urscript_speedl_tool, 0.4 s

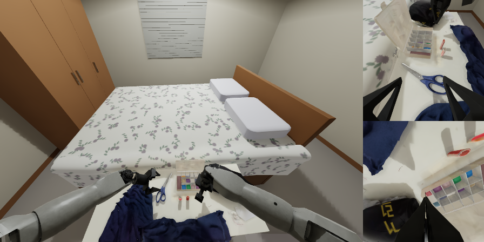R 137 801 286, 1 100 3, -87 -1 50, 1. L -151 776 311, 78 62 11, 14 0 -99, 89. Base. Camera 879, 0 64 77, 100 0 0

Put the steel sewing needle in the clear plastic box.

speedl(in_tool([-0.172, 0.060, 0.000, -0.04, -0.09, -0.79]), a=5) # right
rq_move(254) # right
speedl(in_tool([0.000, 0.000, 0.000, 0.00, 0.00, 0.00]), a=5) # left
rq_move(0) # left
set_base([0.000, 0.000, 0.000])
